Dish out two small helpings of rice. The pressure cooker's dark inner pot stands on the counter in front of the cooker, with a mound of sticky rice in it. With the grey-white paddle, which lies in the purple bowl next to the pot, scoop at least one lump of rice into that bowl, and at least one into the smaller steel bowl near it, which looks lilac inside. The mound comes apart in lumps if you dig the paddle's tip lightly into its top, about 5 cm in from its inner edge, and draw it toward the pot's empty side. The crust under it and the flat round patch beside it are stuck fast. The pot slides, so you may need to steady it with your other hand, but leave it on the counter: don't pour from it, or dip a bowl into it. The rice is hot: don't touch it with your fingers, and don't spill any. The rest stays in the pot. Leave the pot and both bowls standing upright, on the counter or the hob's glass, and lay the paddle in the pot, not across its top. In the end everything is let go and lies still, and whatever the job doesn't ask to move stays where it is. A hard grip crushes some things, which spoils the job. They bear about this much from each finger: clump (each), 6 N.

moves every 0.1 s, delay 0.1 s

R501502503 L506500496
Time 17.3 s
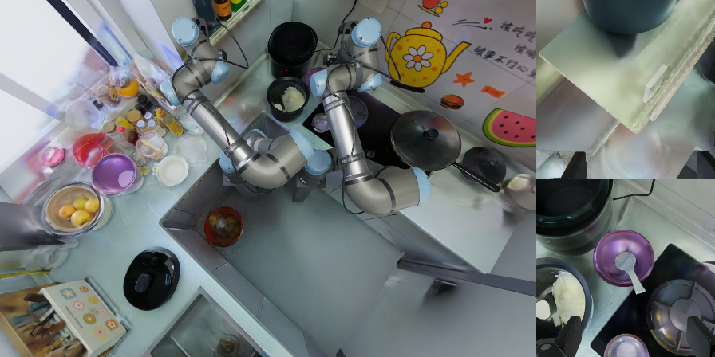C575 R568700430502588547600499498088 L432696435499586551600502498087

R501504507500499500500 L512500491499500499500
R503511516499497500493 L526503482497500496492
R505517523498496500493 L535505477495500494492
R508527533497494500490 L542516483494499493489
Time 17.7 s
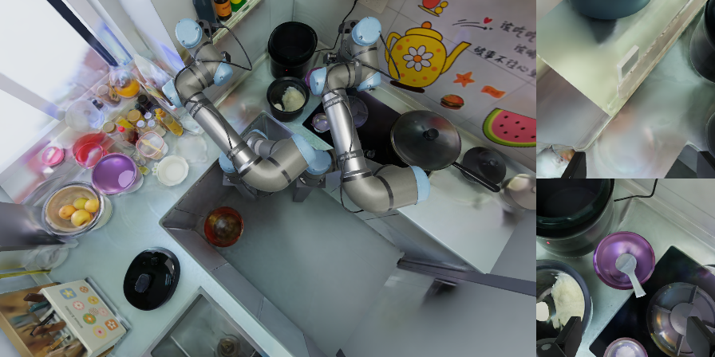C575 R569702434501589546600499500084 L438696431502587549600499498084

R509532538497493500500 L542528493493499492500
R510540541497492500493 L542548506492499490493
R511544540497492500500 L541560513492499490500
R511550535497492500493 L539569517492498490492
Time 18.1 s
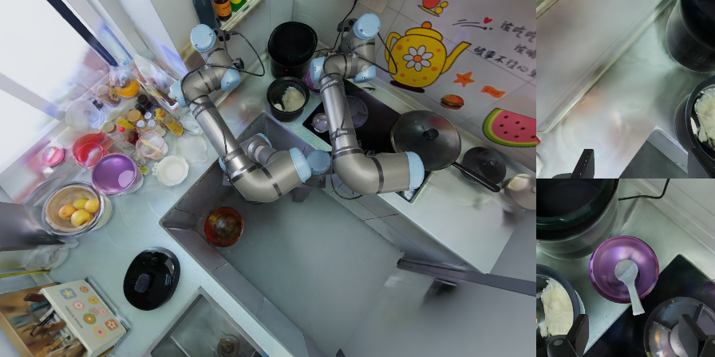C575 R572714447497590543600499509075 L453708429511591541599488500075

R510552531497492500500 L537570518493498489495
R507556523497492500494 L537570514492497486492
R506559517497492500500 L538569511491497484500
R504558507497494500493 L538561502489495480492
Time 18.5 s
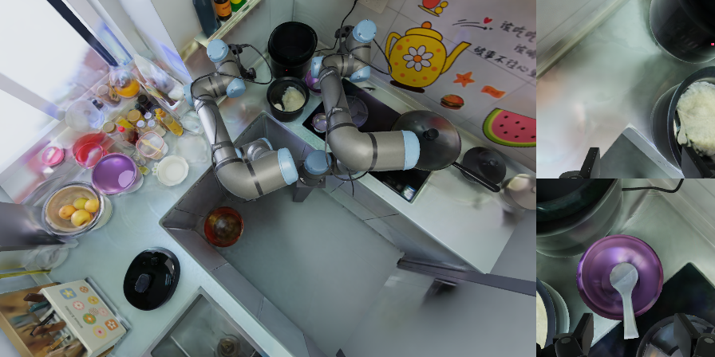C575 R575734458493592539598500519068 L467734435524591533596473504066

R503556501497495500500 L538555497488493477500
R502552493498496500493 L535544493488491474492
R502551489499495500500 L531539492489490473500
R502543486499497500494 L521526494493492479493
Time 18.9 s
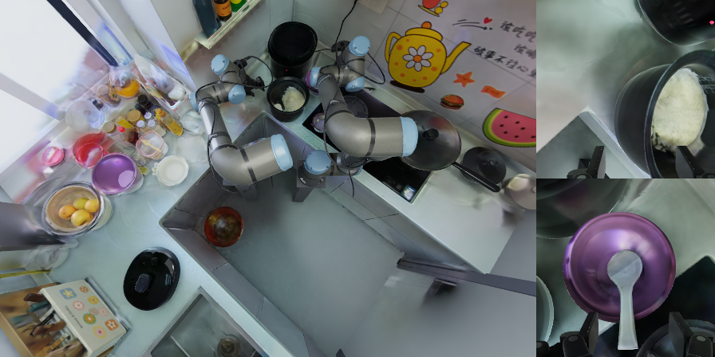C575 R576754458490593536597500525061 L480753434548585523584448518058

R502537486499497500500 L515519495495493485500
R501524489499499500493 L507507498498497494500
R500517492 L503504499499499497500
R500507497
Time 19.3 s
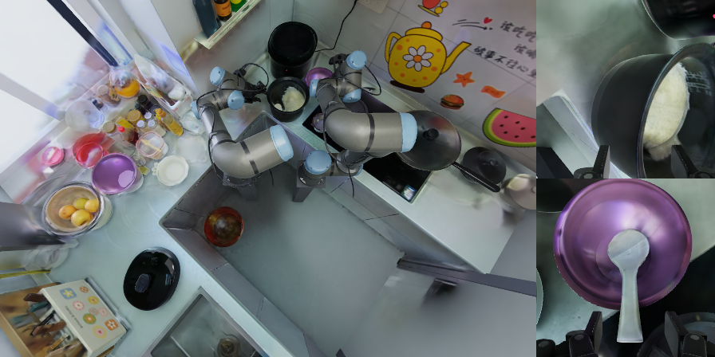C575 R577766453489593535596501528054 L486759433560577523572436527053

R500504499
hold
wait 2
R501505500 L504503499
R501510499499500499500 L507507498
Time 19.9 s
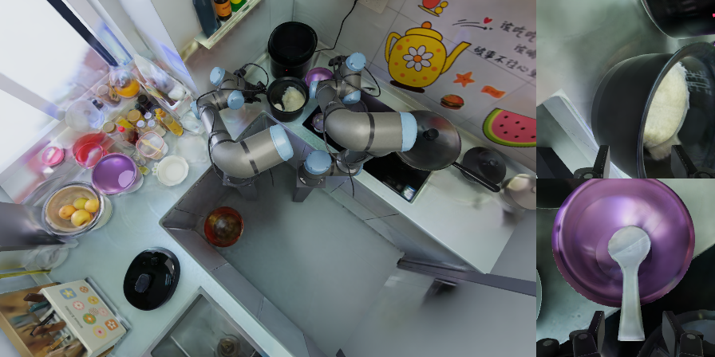C575 R577767453489593534596501528052 L486759433560577523572436526053

R501517499 L513514497
R501520500 L516518498
R500521502 L516519500
R499519504 L514517502
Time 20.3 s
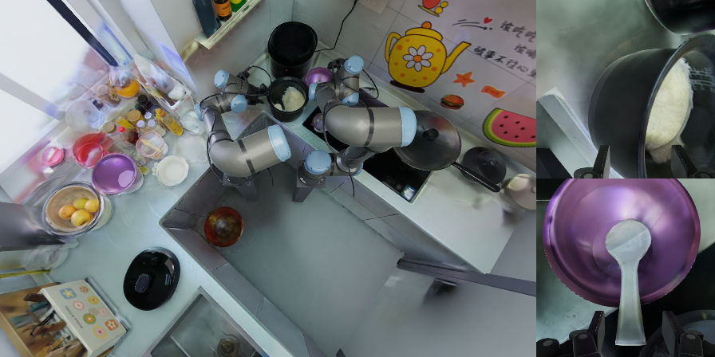C575 R577773453490594534596500528052 L490764432560577523572436526053

R498515505 L511514503
R498513506 L510512503
R499507503499500500460 L505507501499500500460
R499503501499500500460 L503503500499500500460
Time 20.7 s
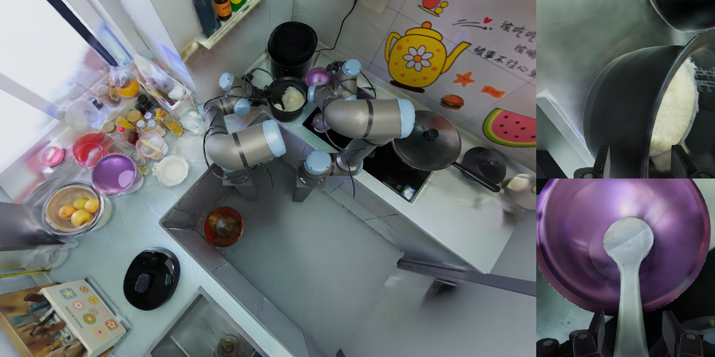C575 R577779455490594534596500528052 L494769434560577523572436526053

R500499500500500500460 L500500499500500500460
R500499501501500500466 L500500500500500500462
R500499501501500500474 L500500500500500500476
R500500500500500500474 L500500500500500500486
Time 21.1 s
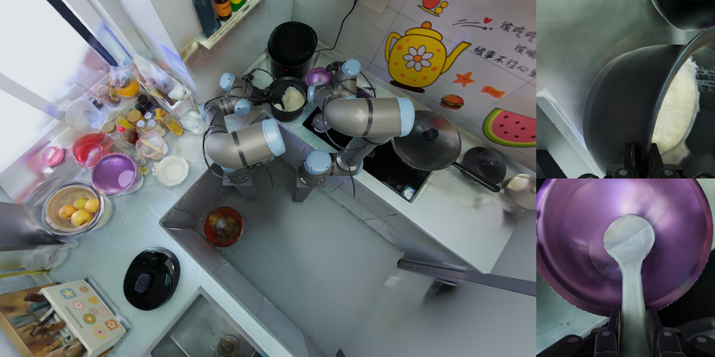C575 R577779455490594533596500528026 L494769434560577522572436527014

R500500500500500500474 L500500500500500500486
L500501500500500500486
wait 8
R501493500
R502487500499500501490
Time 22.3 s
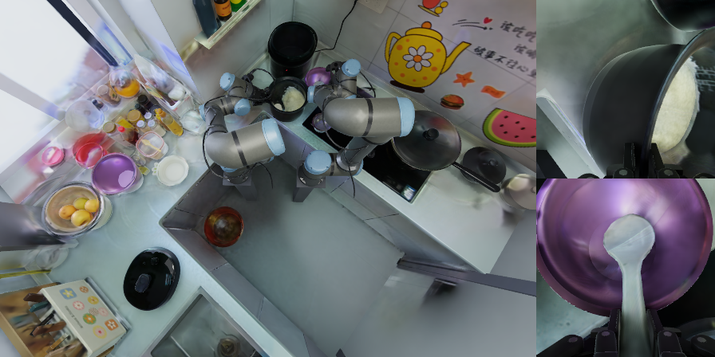C575 R577779455490594533596500528026 L494769434560577522572436527014

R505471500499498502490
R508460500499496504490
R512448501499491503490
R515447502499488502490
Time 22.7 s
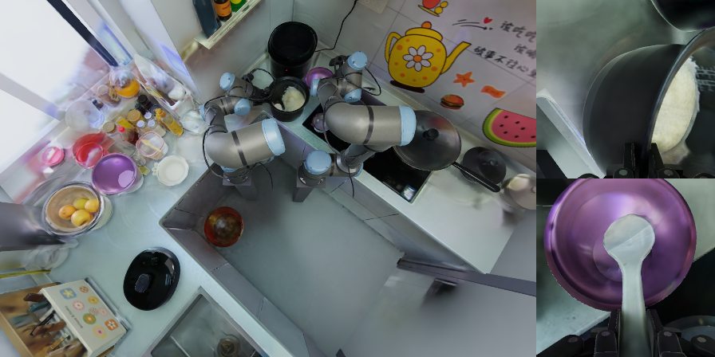C575 R579768455486594532595503532026 L494769434560577522572436527014

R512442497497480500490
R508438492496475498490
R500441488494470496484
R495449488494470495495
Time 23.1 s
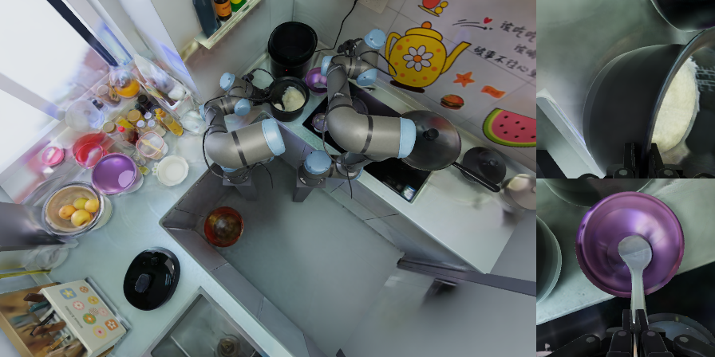C575 R582747453480595523584504555003 L494769434560577522572436527014

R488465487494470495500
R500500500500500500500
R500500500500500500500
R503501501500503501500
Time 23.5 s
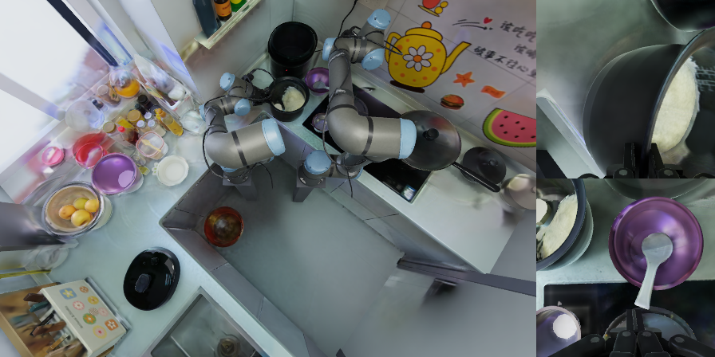C575 R581738451479597515570504571000 L494769434560577522572436527014

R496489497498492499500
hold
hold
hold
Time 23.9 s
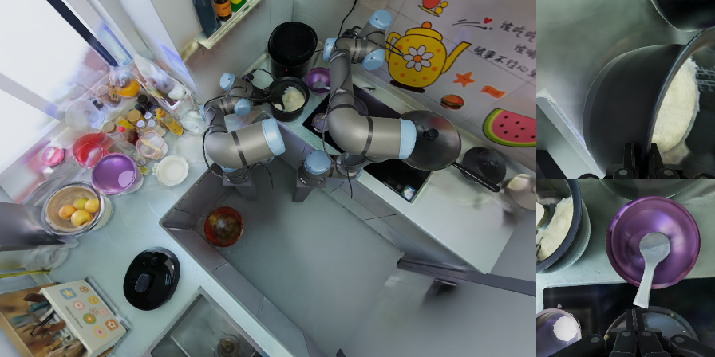C575 R581736451479597514569505573000 L494769434560577522572436527014

hold
R501506500500501500519
R501511501501503500519
R503526502502507501538
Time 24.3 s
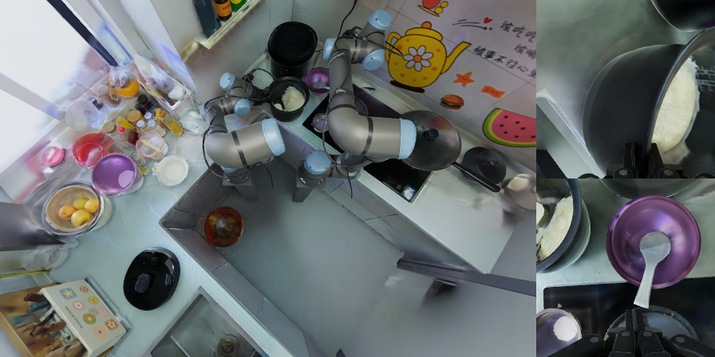C575 R581737451479597514569505572008 L494769434560577522572436527014

R504536503503510501524
R506550504504514501533
R506557504505517501519
R506556503505516501514
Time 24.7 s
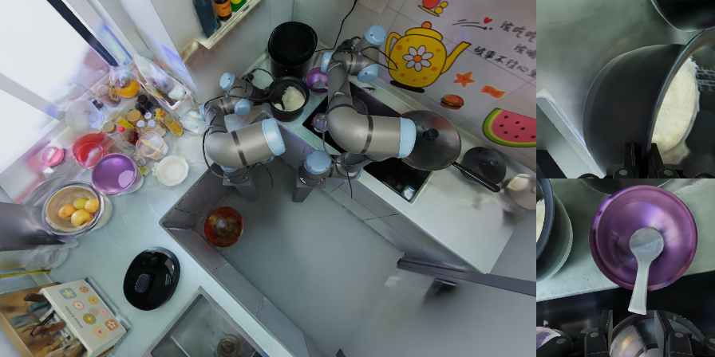C575 R582751452480596521578502562045 L494769434560577522572436527014

R505549503504514501500
R504533503503509500500
R503523501502507500500
R501509500
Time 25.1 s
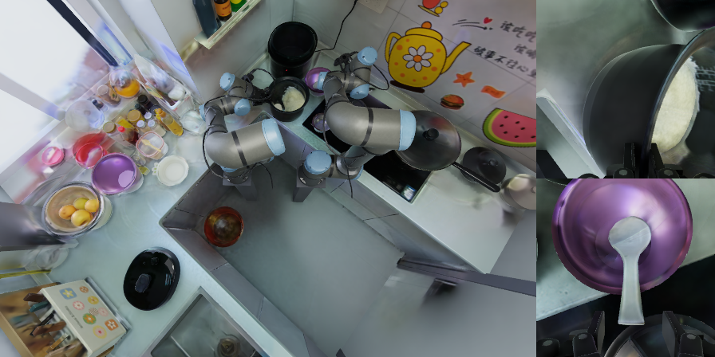C575 R584767453483594529587500549052 L494769434560577522572436527014

R500505500
hold
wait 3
R497507503
R495514505
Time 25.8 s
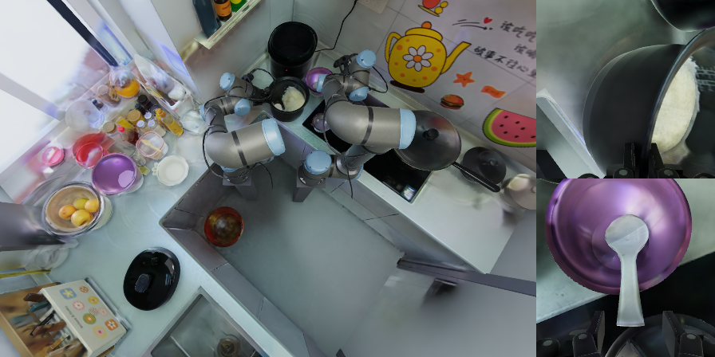C575 R584769453484594530588500547052 L494769434560577522572436527014

R494521506
R495522506
R496521506
R497519505
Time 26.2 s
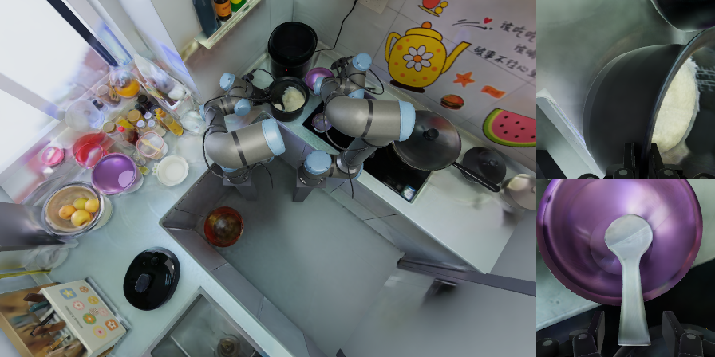C575 R582776455484594530588500547052 L494769434560577522572436527014

R499511503499500500460
R500505501499500500460
R500500500499500500460
R500500499500500500466
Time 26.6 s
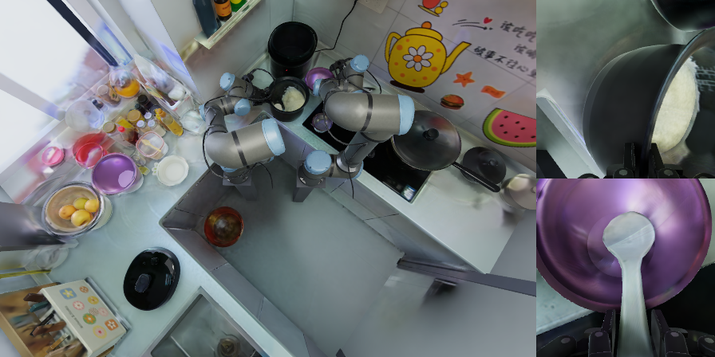C575 R582779457484594529588500547030 L494769434560577522572436527014

R500500499500500500474
R500500500500500500474
R500500500500500500474
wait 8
R501494500
R502488500
R504471501499497501490
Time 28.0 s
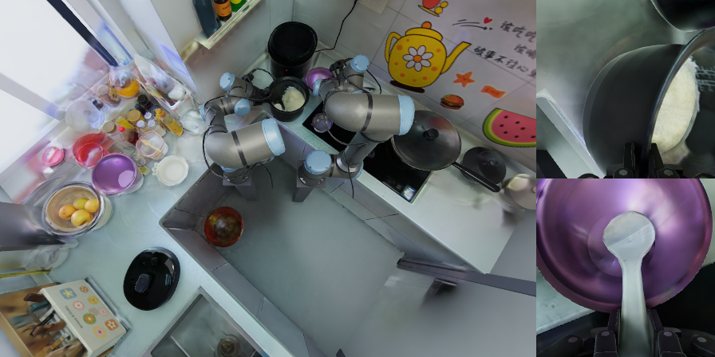C575 R582779456484594529588500547026 L494769434560577522572436527014

R507460502499496502490
R510449504500492502490
R512449504500491501490
R508443500499484499490
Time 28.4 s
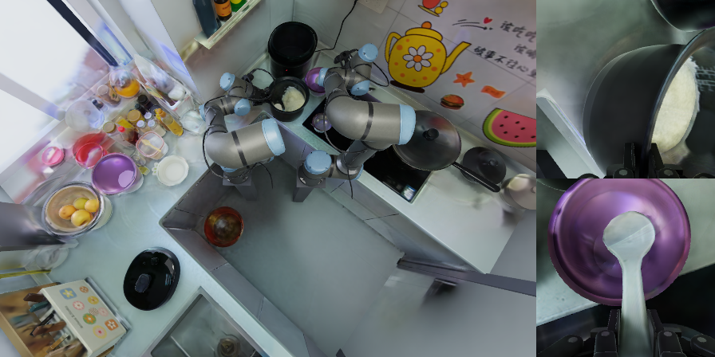C575 R584764457481594527585502553026 L494769434560577522572436527014

R504440495497480498490
R494441489496475496490
R489445487495473495490
R481459485496472494490
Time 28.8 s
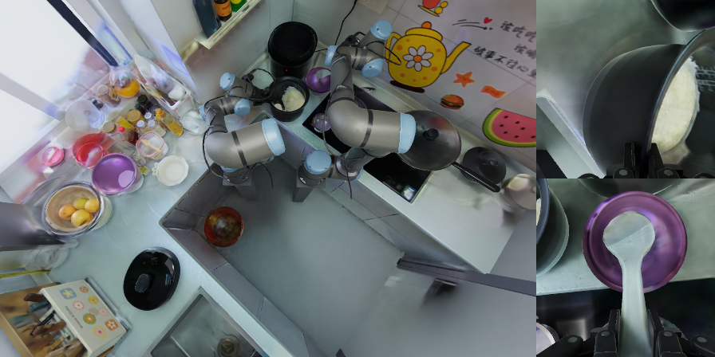C575 R585744455478596517568503573026 L494769434560577522572436527014

R478471484496472494490
R471484478497474494490
R468488474497475494490
R464492469498477494490
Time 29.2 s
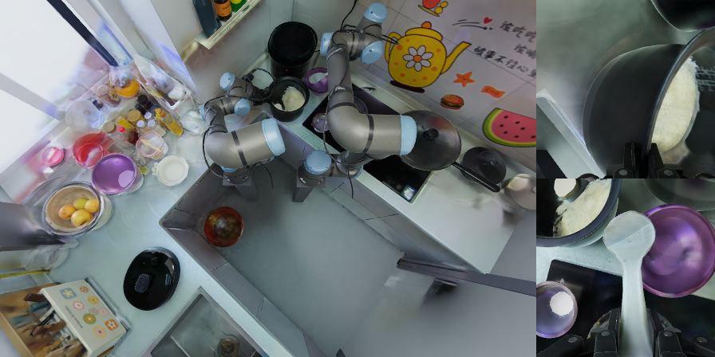C575 R576734448481598505540502592026 L494769434560577522572436527014

R462493468498478494490
R459492470499477493490
R458492473499476492490
R463491485500474490490
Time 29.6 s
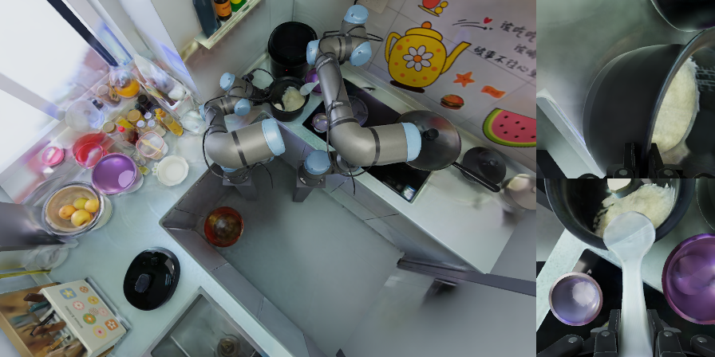C575 R562731437489599499512502599026 L494769434560577522572436527014

R468491496501473490490
R471496513502473489490
R470502522503473488490
R468511528504475487490
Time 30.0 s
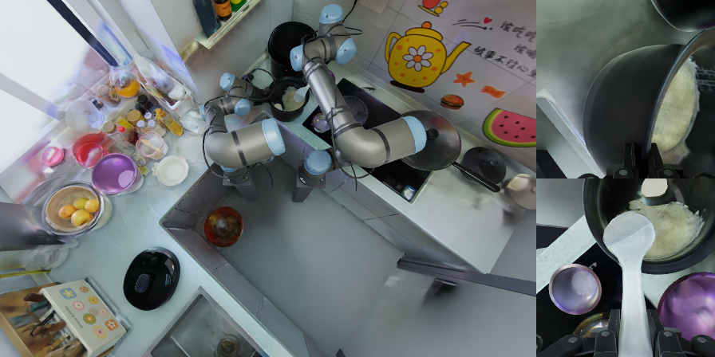C575 R550729437503600499478501598026 L494769434560577522572436527014

R465515529505476487490
R472514521504483490490
R481511514503489493490
R493505506501495497490
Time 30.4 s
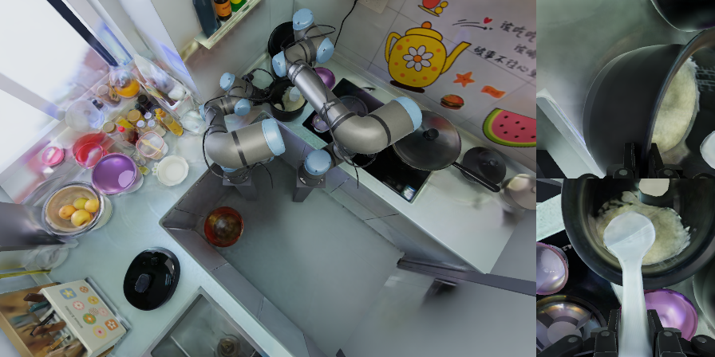C575 R539733446517598507453501588026 L494769434560577522572436527014

R497503503
hold
hold
hold
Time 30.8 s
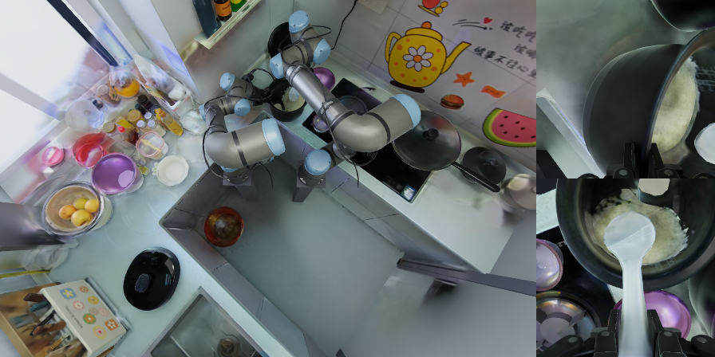C575 R538734447518598509450502587026 L494769434560577522572436527014

R500499501502500497490
R501498502504500495490
R502502503508497488490
R503507503511496483490
R501517504511494482490
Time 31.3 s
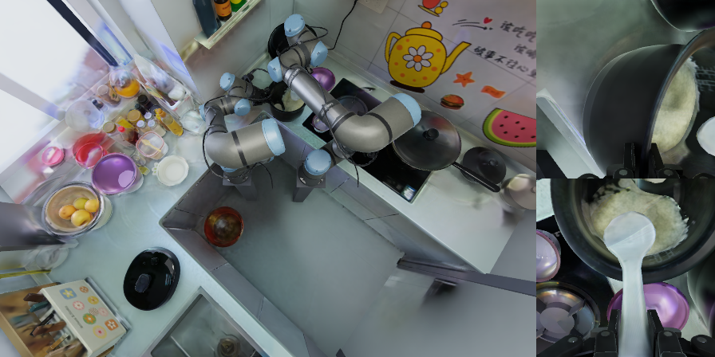C575 R539735448527595515449501586026 L494769434560577522572436527014

R500523503510494486490
R500527502506494492490
R499525500504496496490
R499520500
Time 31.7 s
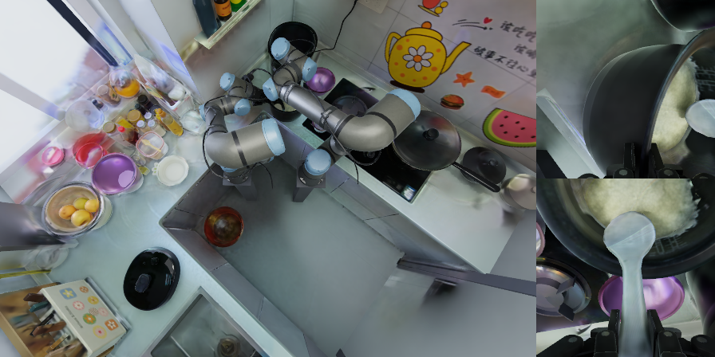C575 R539743449540587528443500582026 L494769434560577522572436527014

R499517500
R499512500
R499510499
R498505499
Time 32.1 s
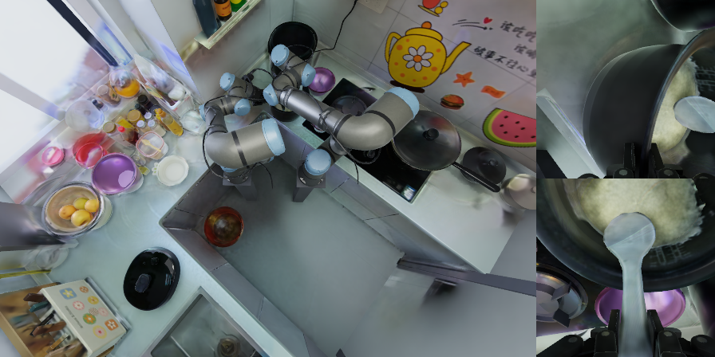C575 R538748449540587529442500582026 L494769434560577522572436527014

R498502499499500500490
R497500498498500502490
R497499498497500503490
R497501498496499505490
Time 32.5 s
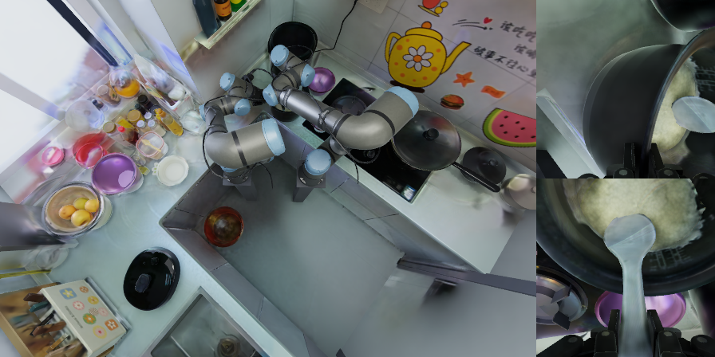C575 R538749448540588528443500582026 L494769434560577522572436527014

R497502499496498505490
R497505499495496507490
R497505500494495507490
R497506500493494508490
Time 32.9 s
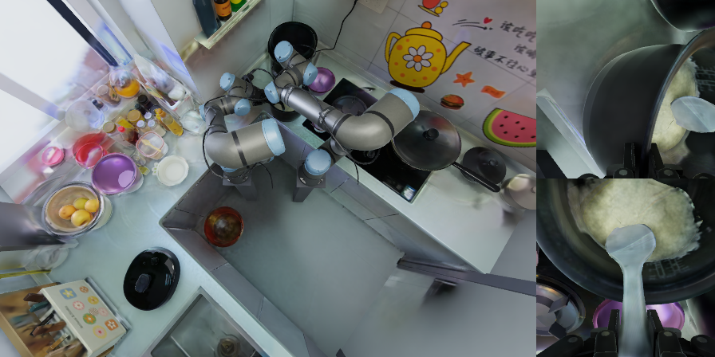C575 R537750448532591524440500580026 L494769434560577522572436527014

R496507500493494508490
R496508500492493509490
R496509501492493509490
R497509501492494507490
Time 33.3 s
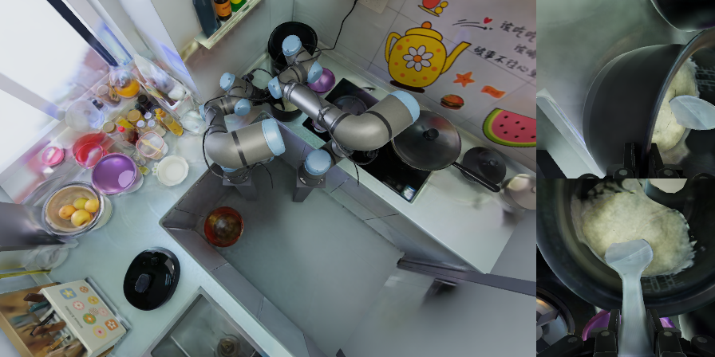C575 R536752449521596518434500575026 L494769434560577522572436527014

R498510500493495506490
R499507500496497503490
R500504499498498501490
R500503498
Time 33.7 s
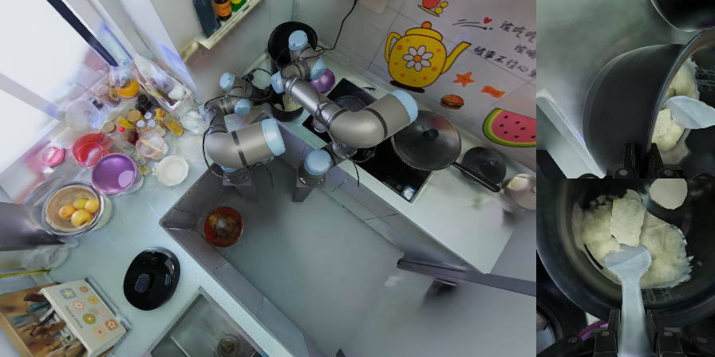C575 R535754449513598513430500571026 L494769434560577522572436527014

R500503498
R500503498
R500503498
R500503498
R500503498
R500503498
R500503498
R500503498
R500503498
R500503498
R501497499
R501492499
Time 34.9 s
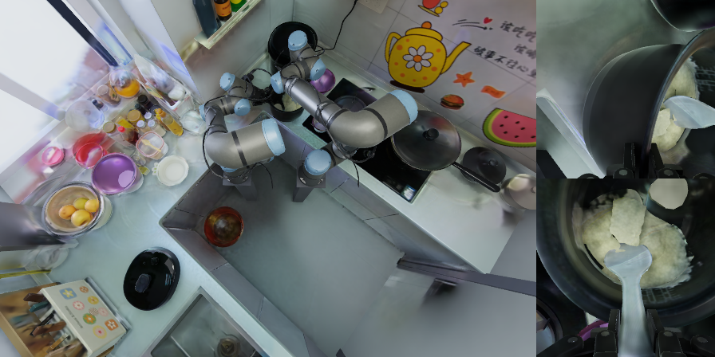C575 R535754449514598513429501571026 L494769434560577522572436527014

R502488500
R502486501
R501490501
R500495500
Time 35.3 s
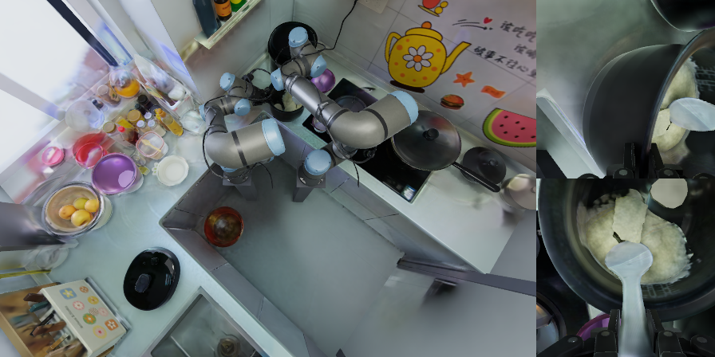C575 R535750449514598512429501571026 L494769434560577522572436527014

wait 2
R501500499
R502500498502499501490
R502501496503504500490
R501503495503509499490
